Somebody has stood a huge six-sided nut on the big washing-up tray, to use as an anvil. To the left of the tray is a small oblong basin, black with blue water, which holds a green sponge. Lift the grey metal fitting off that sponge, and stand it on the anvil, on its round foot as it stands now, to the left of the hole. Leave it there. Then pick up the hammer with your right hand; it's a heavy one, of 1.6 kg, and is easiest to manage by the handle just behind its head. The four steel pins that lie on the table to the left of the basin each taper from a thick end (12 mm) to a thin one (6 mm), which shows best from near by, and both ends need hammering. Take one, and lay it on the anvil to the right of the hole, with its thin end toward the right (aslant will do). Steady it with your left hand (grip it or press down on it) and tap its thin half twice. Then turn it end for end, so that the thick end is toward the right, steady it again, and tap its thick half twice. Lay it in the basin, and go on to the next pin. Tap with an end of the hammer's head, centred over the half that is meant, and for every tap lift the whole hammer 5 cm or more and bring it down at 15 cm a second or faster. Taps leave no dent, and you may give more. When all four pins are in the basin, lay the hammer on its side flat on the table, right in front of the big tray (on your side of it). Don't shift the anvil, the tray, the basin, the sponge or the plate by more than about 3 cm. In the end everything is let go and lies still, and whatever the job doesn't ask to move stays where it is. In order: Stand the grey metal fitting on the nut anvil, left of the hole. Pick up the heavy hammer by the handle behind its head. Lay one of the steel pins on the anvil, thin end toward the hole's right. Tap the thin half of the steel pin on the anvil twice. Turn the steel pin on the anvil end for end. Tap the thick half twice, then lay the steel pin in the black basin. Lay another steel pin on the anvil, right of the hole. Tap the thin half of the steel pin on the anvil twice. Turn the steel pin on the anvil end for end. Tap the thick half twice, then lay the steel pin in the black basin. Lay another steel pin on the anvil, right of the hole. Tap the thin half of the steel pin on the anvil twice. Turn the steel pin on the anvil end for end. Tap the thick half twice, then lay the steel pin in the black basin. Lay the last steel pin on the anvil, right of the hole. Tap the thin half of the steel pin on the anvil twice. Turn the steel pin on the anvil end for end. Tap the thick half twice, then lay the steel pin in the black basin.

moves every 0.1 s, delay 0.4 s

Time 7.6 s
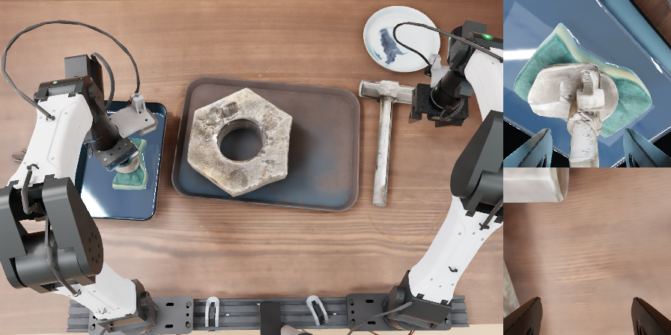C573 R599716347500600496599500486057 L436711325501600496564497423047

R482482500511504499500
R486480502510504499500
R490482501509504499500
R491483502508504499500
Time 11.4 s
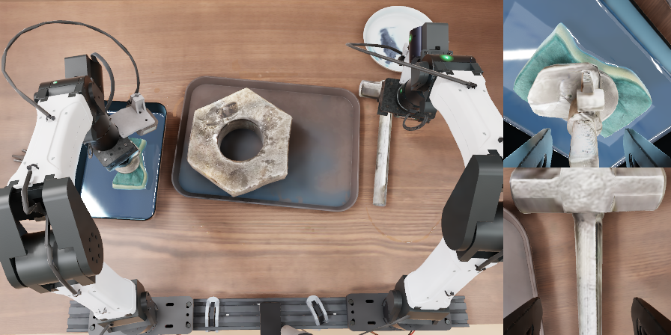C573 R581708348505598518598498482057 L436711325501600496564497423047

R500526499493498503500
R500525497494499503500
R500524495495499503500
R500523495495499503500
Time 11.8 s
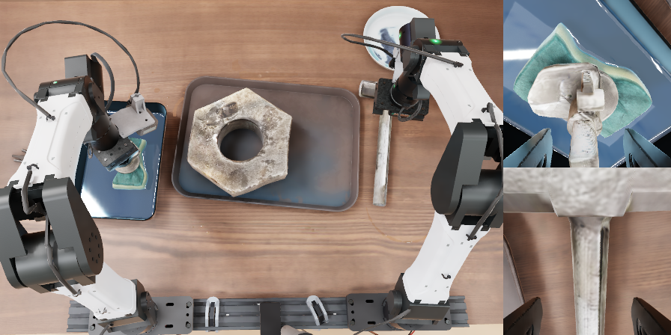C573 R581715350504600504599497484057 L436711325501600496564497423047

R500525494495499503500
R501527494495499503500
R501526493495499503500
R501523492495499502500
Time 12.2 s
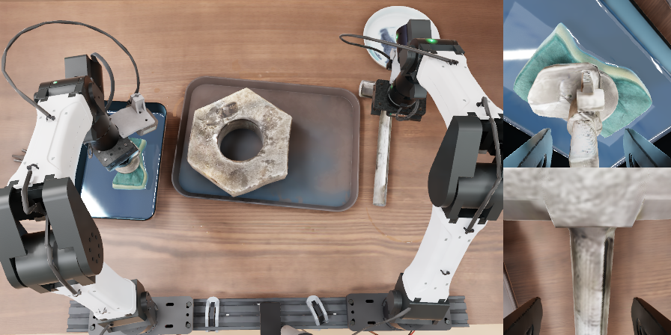C573 R581719350503600501599497485057 L436711325501600496564497423047

R501522491495499502500
R501521490495499502500
R501521489494499502500
R501522488494499502500
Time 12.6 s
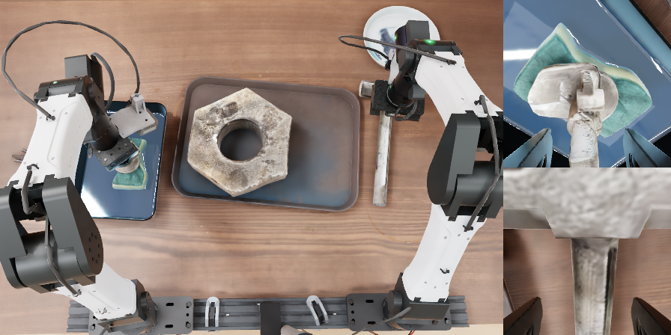C573 R581721351503600502599497485057 L436711325501600496564497423047

R501519489494500502500
R501513492496500502500
R501505497
hold
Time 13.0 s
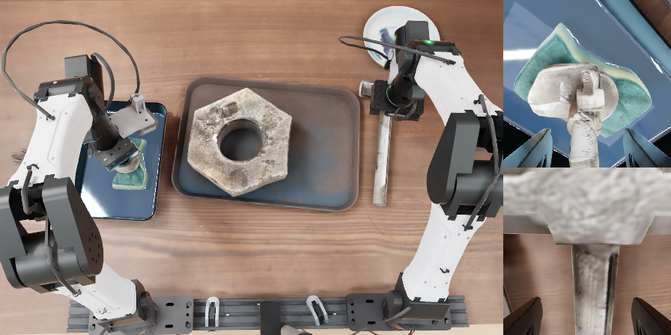C573 R581722351503600501599497485057 L436711325501600496564497423047

hold
hold
hold
L500500501500500500460
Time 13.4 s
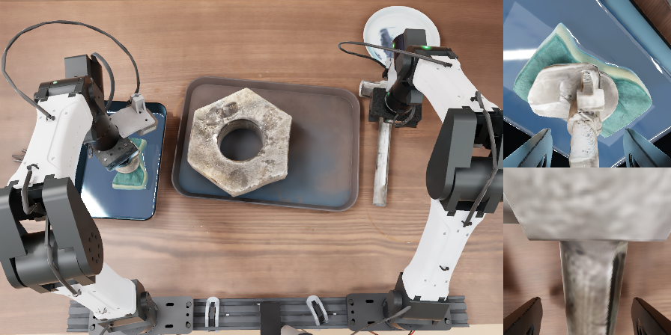C573 R581726349501600497599498486057 L436711325501600496564497423047

L500500500500500500460
L500500501500500500476
L501500500500500499480
L500499500500500499480
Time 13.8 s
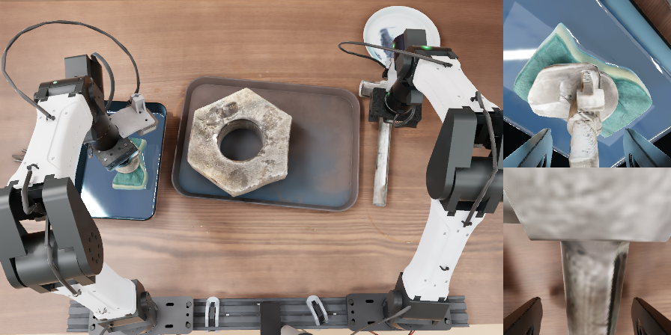C573 R581726349501600497599499486057 L436711325501600496564497423047

L500500500500500499480
L501489500
L502478500
L515464503501498500490
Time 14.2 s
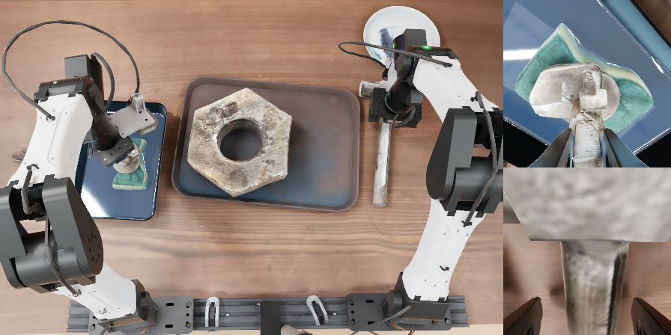C573 R581726349501600497599499486057 L436711325500600496564497423021

L527452508504496500490
L536450516507494501490
L537453517509492501490
L537464515509490501490
L537472511507490500490
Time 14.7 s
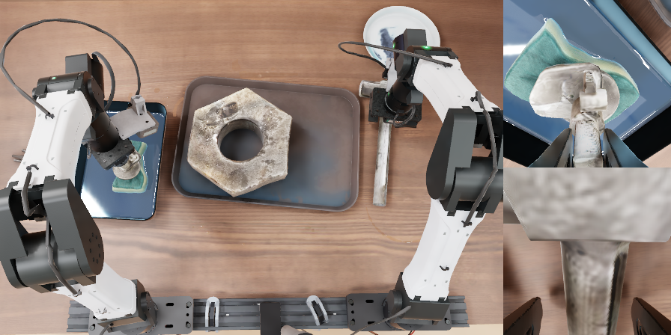C573 R581726349501600497599499486057 L439707322501599489563491423021

L538478510506490500490
L539481510506490500490
L540485510506489500490
L538488509505489499490
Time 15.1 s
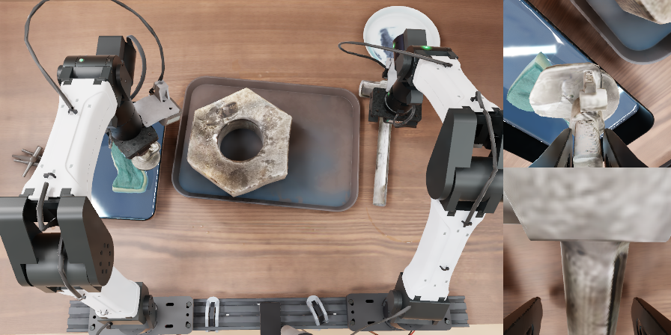C573 R581726349501600497599499486057 L452698324500600491565493425021

L526490509504491499490
L523493509503492499490
L521495509503493500490
L523497509502494500490
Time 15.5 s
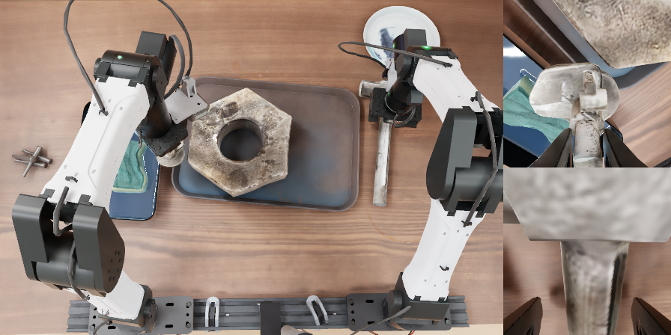C573 R581726349501600497599499486057 L465695324500600493569495428021

L520496509502494500490
L513495510503495500490
L509497509503496500490
L507499510503497499490
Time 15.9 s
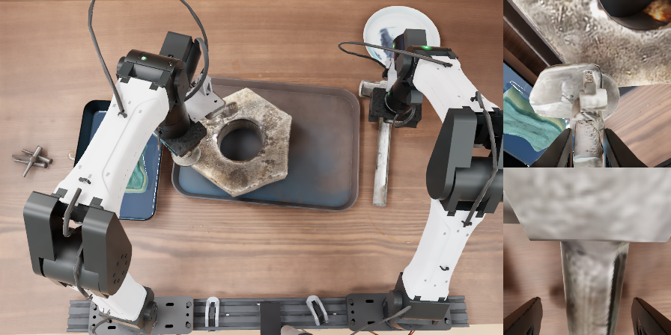C573 R581726349501600497599499486057 L472694324500600495573496431021

L507502509502497500490
L508504509502497500490
L509506507
L508507506
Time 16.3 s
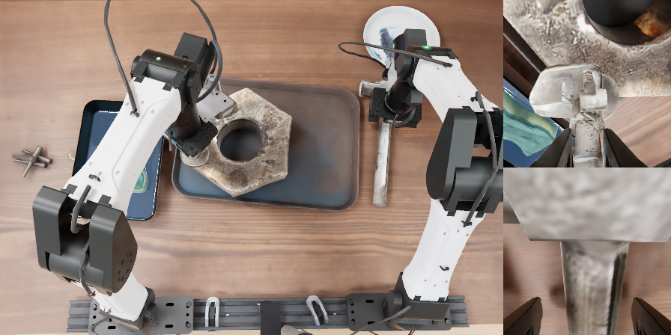C573 R581726349501600497599499486057 L476695324500600494575496434021

L505506505
L503505503
L502505502
L502505502
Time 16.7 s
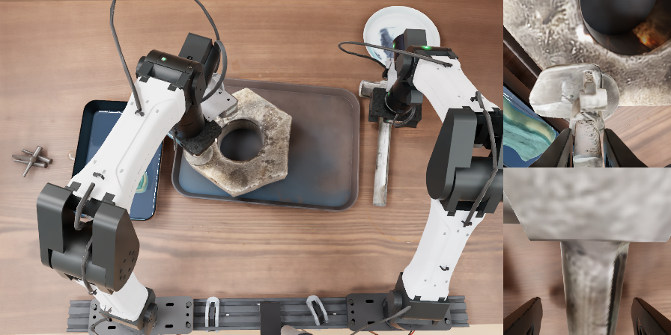C573 R581726349501600497599499486057 L478696325501600496575497434021

L502504502
L502504502
L501503502
L500501502
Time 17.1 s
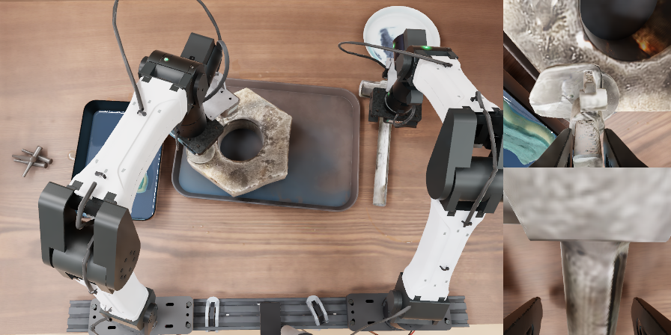C573 R581726349501600497599499486057 L478696326501600497576497435021

hold
hold
L500502500502500500490
L500504499503500499490
